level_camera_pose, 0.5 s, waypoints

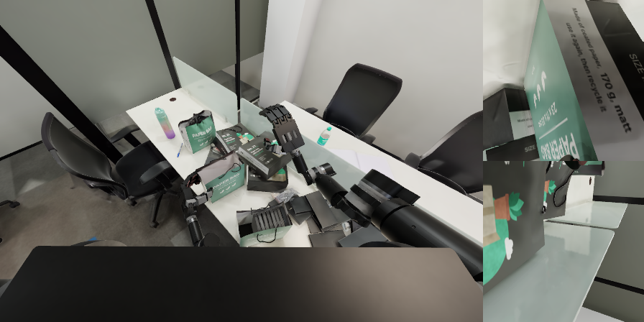R 142 620 643, -96 6 29, 26 -28 92, 102, tips -35 86 166, 27 195 216, 24 223 192, 24 241 160. L -183 789 407, 42 -55 72, 32 -65 -68, 91, tips -39 -89 162, 18 -197 198, 6 -219 172, 4 -234 140. Base. Camera 948, 0 81 59, 100 0 0
R535655411404506529526472592102t500500500i500500500m500500500r500500500 L454697352542445572532435432091t500500500i500500500m500500500r500500500 B500500500

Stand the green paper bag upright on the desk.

R536655411404506529526472592102t499500500 L454697351542445572532435432114t506497501i529480513m537477513r536475513
